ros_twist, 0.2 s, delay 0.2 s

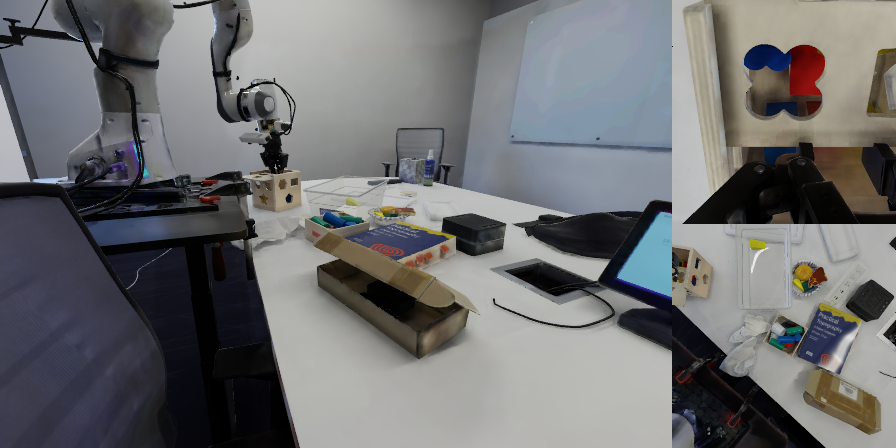R 385 400 125, 11 8 -99, -51 86 1, 36. Camera 143 -812 315, 36 88 -31, 93 -38 0

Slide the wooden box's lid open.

twist: {linear: {x: -0.029, y: -0.019, z: -0.001}, angular: {x: 0.00, y: 0.00, z: 0.00}}
gripper: {position: 0.037}
